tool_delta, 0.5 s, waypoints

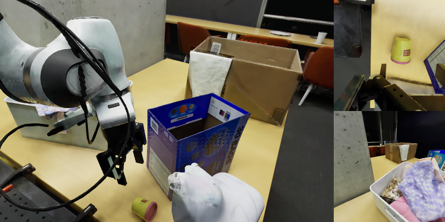R -65 412 375, 20 98 -10, 42 0 91, 73. Camera 558, 3 53 85, 100 -5 0

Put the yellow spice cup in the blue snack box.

R510502587501498510501
